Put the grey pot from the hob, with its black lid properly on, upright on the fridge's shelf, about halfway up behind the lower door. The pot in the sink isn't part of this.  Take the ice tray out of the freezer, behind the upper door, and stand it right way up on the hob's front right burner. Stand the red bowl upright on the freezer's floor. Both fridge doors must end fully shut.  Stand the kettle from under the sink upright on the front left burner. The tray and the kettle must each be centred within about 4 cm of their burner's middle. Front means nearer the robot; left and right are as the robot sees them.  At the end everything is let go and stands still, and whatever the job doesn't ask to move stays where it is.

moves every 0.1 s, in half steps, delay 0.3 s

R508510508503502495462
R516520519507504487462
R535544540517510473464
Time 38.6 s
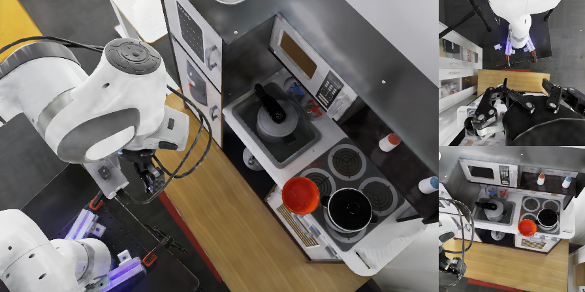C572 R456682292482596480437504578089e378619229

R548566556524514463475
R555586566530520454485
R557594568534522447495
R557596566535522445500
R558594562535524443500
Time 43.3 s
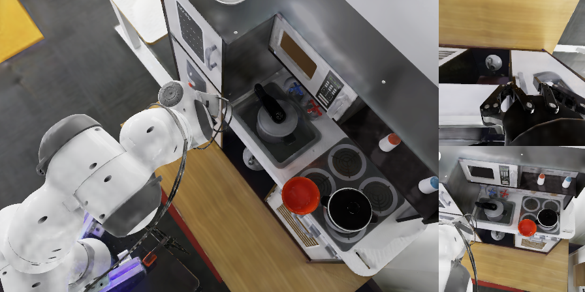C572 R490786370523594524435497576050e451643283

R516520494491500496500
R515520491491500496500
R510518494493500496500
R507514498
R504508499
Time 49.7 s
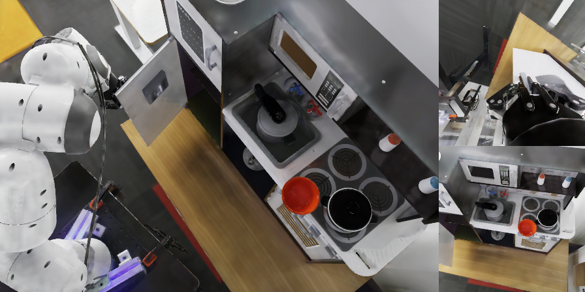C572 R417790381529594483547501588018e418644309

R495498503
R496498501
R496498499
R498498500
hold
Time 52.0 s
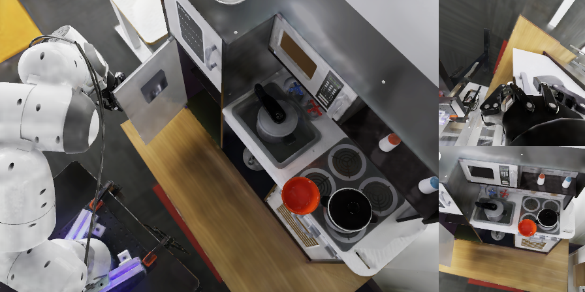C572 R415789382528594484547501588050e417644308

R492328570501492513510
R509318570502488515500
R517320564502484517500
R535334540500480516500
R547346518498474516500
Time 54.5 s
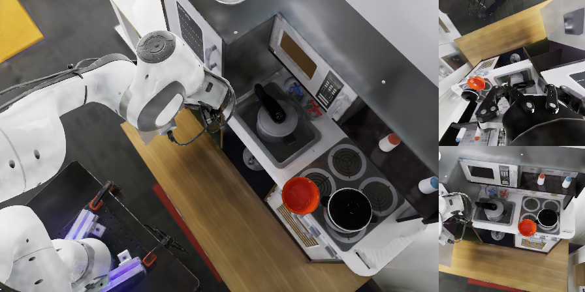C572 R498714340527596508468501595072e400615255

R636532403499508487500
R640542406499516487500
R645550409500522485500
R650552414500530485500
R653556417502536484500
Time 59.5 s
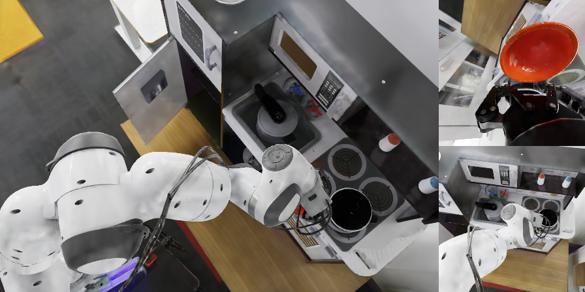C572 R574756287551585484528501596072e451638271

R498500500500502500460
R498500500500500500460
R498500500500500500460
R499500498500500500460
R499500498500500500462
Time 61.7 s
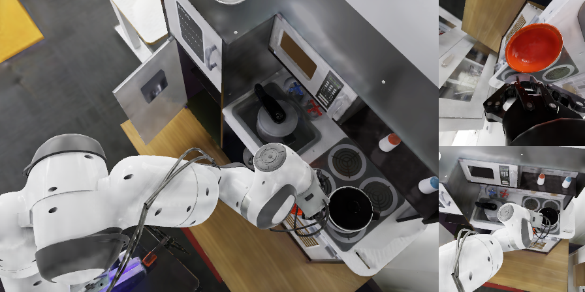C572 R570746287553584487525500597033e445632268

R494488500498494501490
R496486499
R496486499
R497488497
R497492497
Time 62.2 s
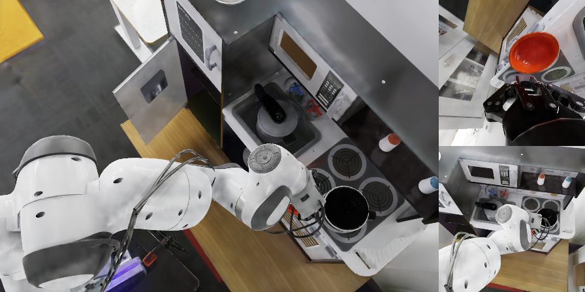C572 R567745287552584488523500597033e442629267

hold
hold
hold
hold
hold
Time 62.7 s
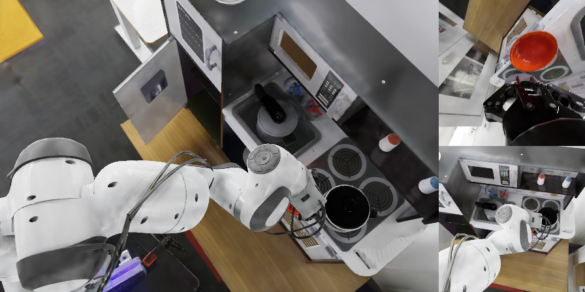C572 R567743286552584488521501598033e441628265

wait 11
R510488494500496500490
R516474486500490500490
R523444473500476500490
R528420462500466498490
R508410467501460496490
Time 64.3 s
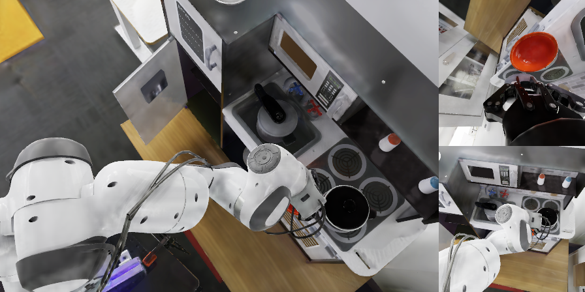C572 R567743286552585488520501598033e441628265

R488410476501458494490
R439434505501460494490
R396456529501462494490
R355484552501468494490
R331502562501474494490
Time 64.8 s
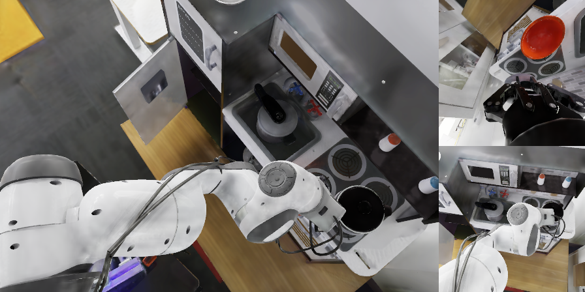C572 R571731281553585498502501600033e437625258

R318514565501480494490
R315520568501486494490
R317522569503490495490
R321520570505494495490
R323520570507494496490
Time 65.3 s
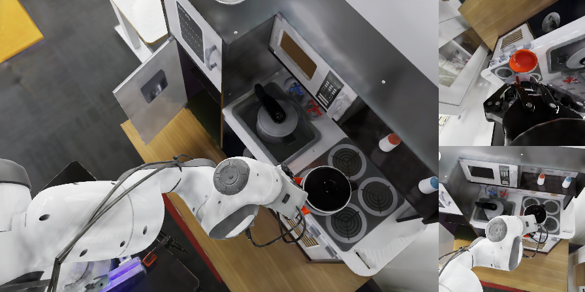C572 R548731292553584507484502599033e423619255

R327520571507494496490
R330520568507494496490
R333522565507494496490
R339526564507492496490
R344530561505492495490
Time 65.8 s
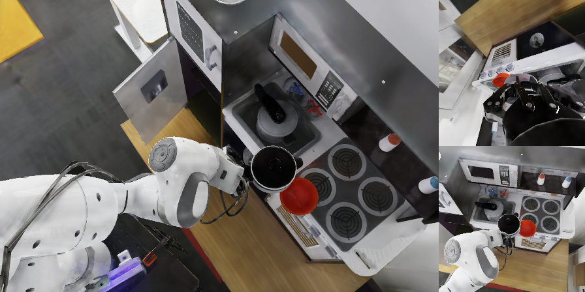C572 R516737307554584510478503597033e408615254

R355538560505490495490
R363546560503488495490
R375556561503486495490
R382566567503482497490
R390584575504476499490
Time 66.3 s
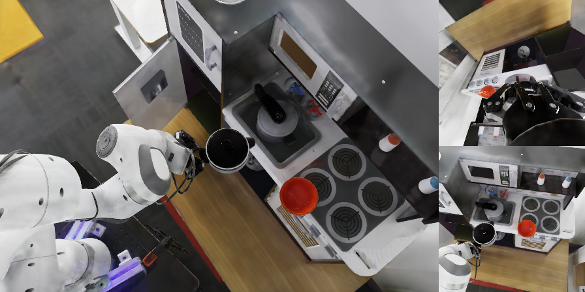C572 R486745321553583516470501595033e398615256

R394602582504472501490
R408624594505468503490
R416640604504464507490
R434650620504466509490
R448658629503468511490
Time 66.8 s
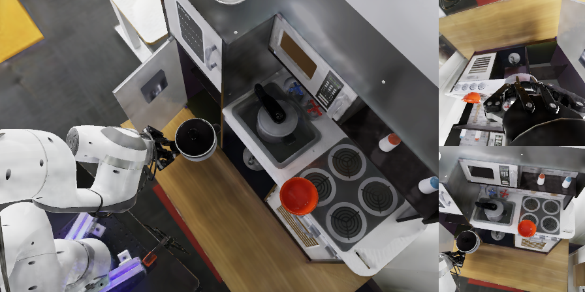C572 R465758332555580523456504590033e402616262

R478652643503478513490
R502644653503484513490
R536626658503494513490
R563612656499498510490
R577596642498502508490
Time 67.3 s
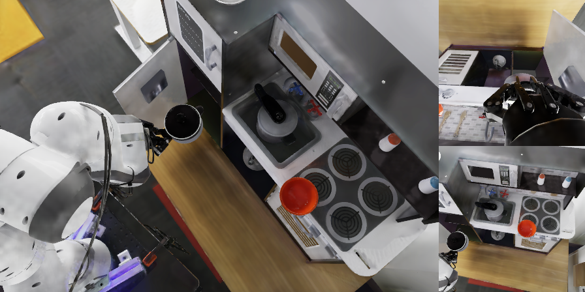C572 R456779351550580534439504579033e429627278

R579582627499504506490
R572570607499502506490
R566560591
R564552580497498505490
R564546574499498506490
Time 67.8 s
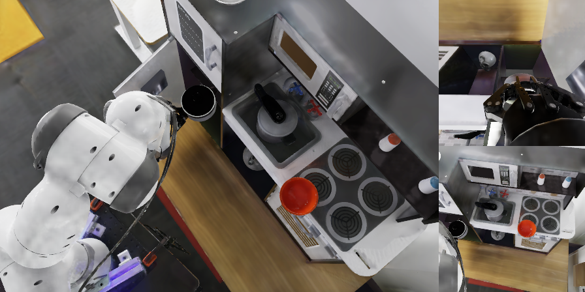C572 R469794377548581535440501580033e448647291

R565544570498496508490
R565542568498496508490
R556542558498496508490
R543544548500496506490
R526544537500494506490
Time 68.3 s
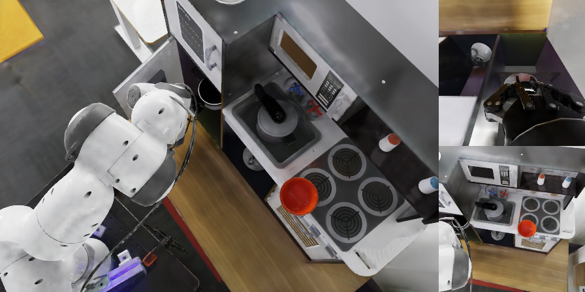C572 R483800391549581533442502581033e454660296

R513546528500494506490
R504536517499494506490
R497528512499496506490
R492518506499496506490
R489514503501496504490
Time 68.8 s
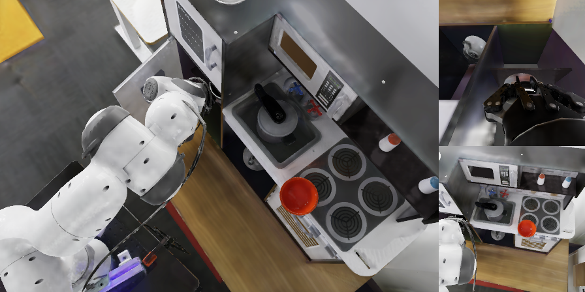C572 R492804398549581533442502581033e457669299

R489512501501494504490
R490512499499496504490
R492510500
R494508500
R496504501
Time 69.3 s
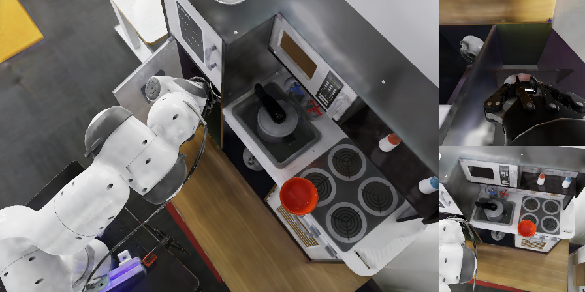C572 R492806399548581533441501581033e457671299

hold
hold
hold
R500500498500500500521
R500500498500500500521
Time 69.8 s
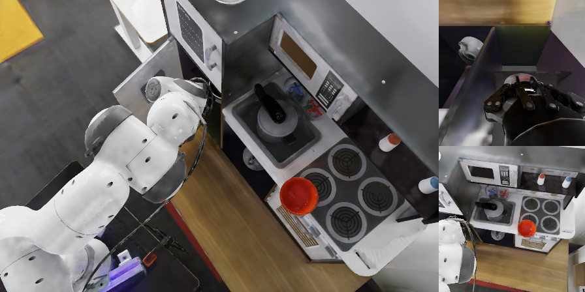C572 R491807399546582534440501580033e457672300

R500500498500500500521
R500500498500500500514
hold
hold
hold
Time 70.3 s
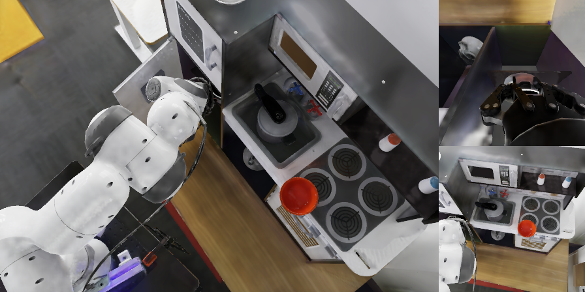C572 R492807399546582534440501580052e457672300

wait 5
R488492491
R478482482
R461460467
R447436456500500502500
R435402440499502504500
R426378425499504504500
R427368415497506505500
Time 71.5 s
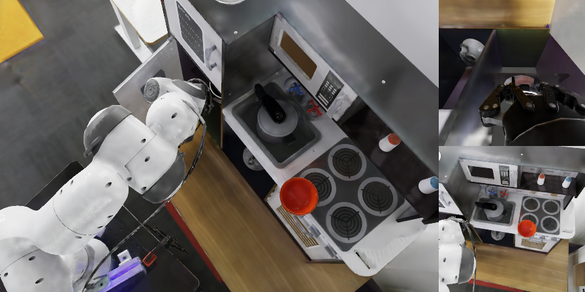C572 R489807397545583533439501579054e456669299

R426366409495506505500
R435380413495506505500
R446396422493504502500
R461420436494502500500
R470440449
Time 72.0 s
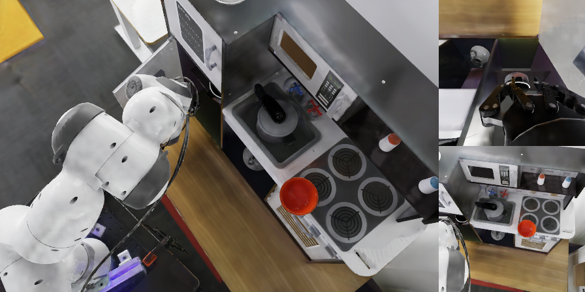C572 R476790389541585533439499579054e450651293

R482460465
R490474475
R496482484
R499486489
R498486493
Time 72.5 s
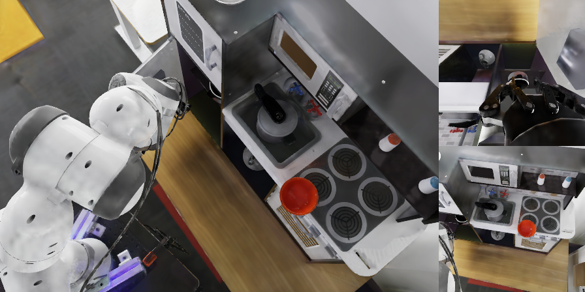C572 R470779381540586530440500580054e443639287

R497486495
R499486498
R499490498
R500494498
hold
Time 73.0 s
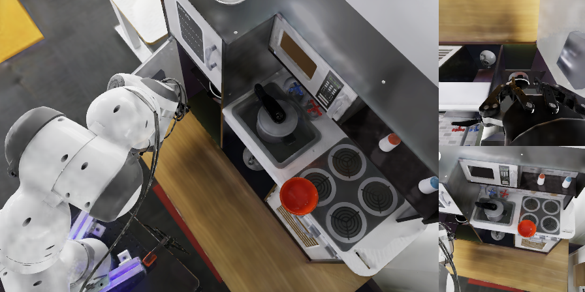C572 R469778380540587530440500580054e442637285

hold
hold
hold
R500484502500502500460
R498468501500504500460
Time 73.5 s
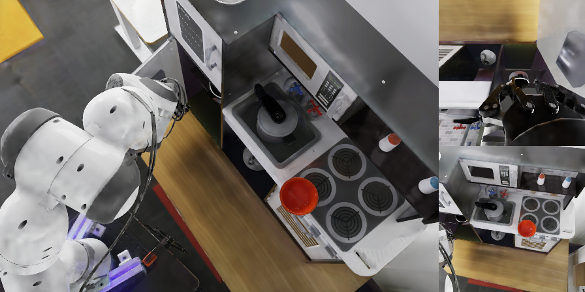C572 R469776379541586530440501580054e441636285

R494424500500508498460
R488386499501510496460
R478350498501514494470
R470326496502518492479
R453328496502524492489
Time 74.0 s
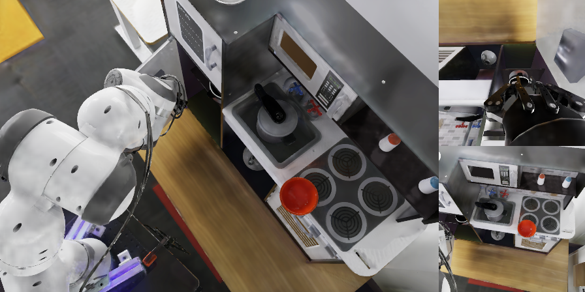C572 R468772380540587528442500582026e438634283

R443336498500528492500
R425376504498530493500
R412410515497532495500
R391458532496536499500
R376492549497540503500
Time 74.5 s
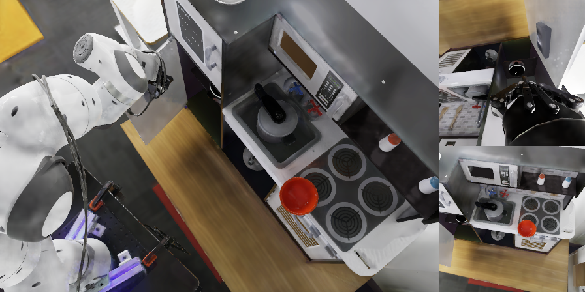C572 R460744383544587524454498589000e419621275

R368516572500542506500
R366534588501542511500
R389548594501536511500
R412558595502528509500
R454570575502520507500
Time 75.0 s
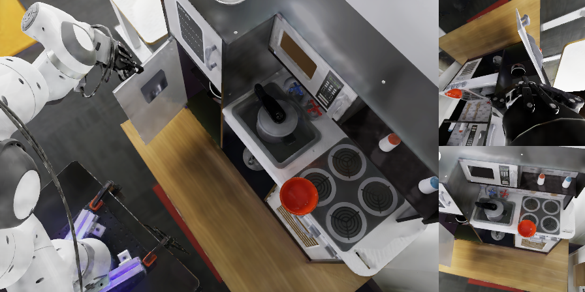C572 R438736386549586512473503596000e409620276

R488578555503516503500
R520574528504510501500
R535566507505506497500
R540546496507502498500
R538530489509500496500
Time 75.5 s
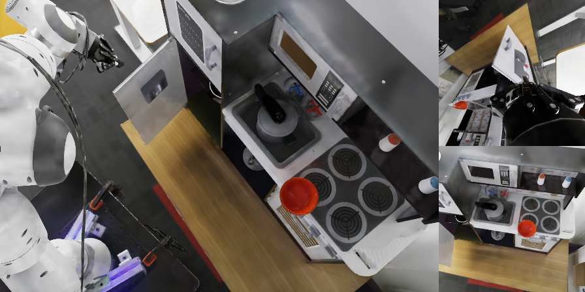C572 R424745395546589505484503599000e416627289

R540516481509496496500
R544506474509494496500
R555498460508490494500
R569494447508484492500
R588492438506476491500
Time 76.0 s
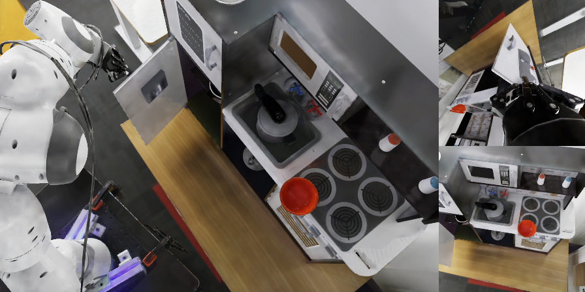C572 R430753391545589504484504599000e419629290

R602490431507472489500
R616490435507470489500
R621490440505470489500
R623490453504470491500
R624490468504470493500
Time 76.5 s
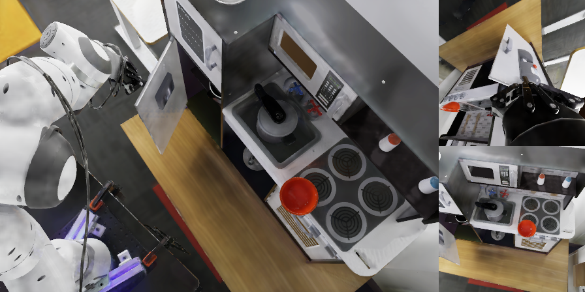C572 R443754382546588512473501596000e418624282

R617490485506472493500
R612492498506472493500
R600494511505474495500
R591498523505476495500
R584502536505478497500
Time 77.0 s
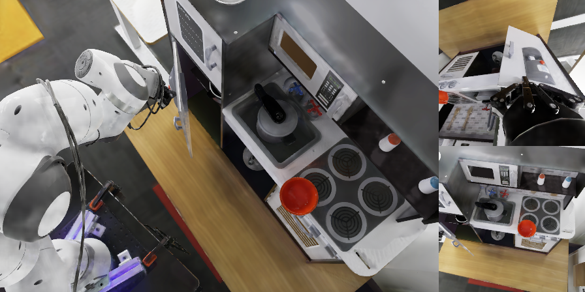C572 R466753373548585521457502590000e420622275

R582506544505478497500
R575510546504480499500
R571512547504482499500
R557512543504486501500
R543512540504490501500
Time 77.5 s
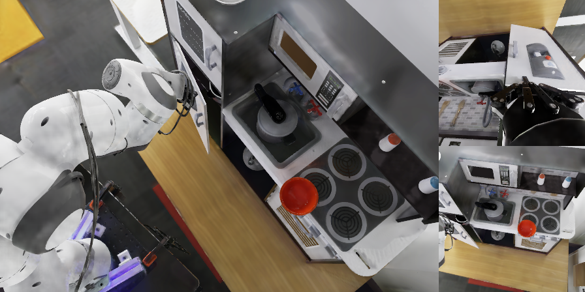C572 R482751373548583528447502585000e426623274

R530512535502494500500
R523512533
R516512527
R513510522
R512510519
